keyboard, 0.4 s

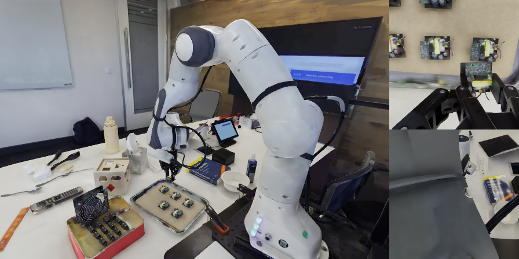R -95 578 836, 1 100 -3, -83 2 55, 33. Camera 664, 2 35 94, 100 -6 0

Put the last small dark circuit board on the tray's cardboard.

> a32 f7 s33 x33
